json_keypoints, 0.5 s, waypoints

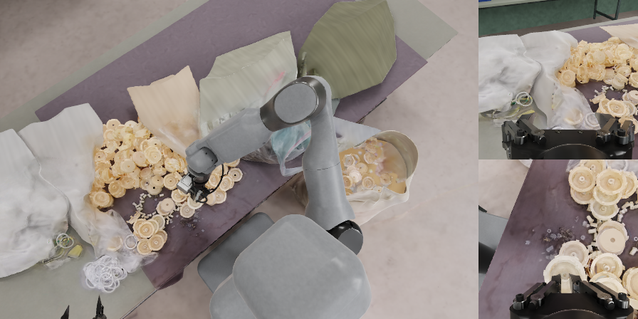R 368 15 94, -10 32 -94, 96 29 -1, 12. L 303 449 243, 78 -30 -56, -37 -93 -2, 88. Camera 121 6 1201, 23 -19 -95, -64 -77 0
{"right": {"points": [380.1, -23.5, 206.5, 352.5, 10.6, 93.7, 382.7, 19.8, 93.5]}, "left": {"points": [210.3, 484.0, 310.1, 283.6, 398.4, 242.2, 323.4, 498.6, 244.5]}}

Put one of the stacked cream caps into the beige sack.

{"right": {"points": [361.7, -18.9, 221.7, 338.7, 16.8, 108.9, 360.3, 23.4, 108.8]}}
